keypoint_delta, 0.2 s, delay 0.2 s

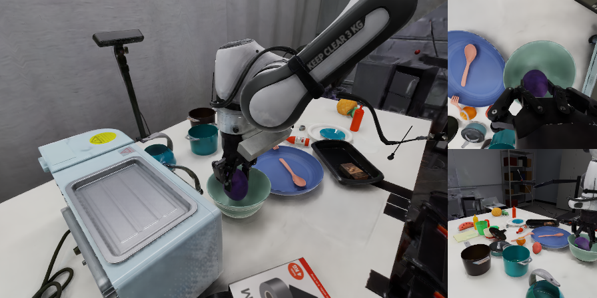R 26 413 480, 2 100 -1, -75 0 -66, 60. Camera 492, -1 54 84, 100 2 0

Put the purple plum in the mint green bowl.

R490517507468501476526501530
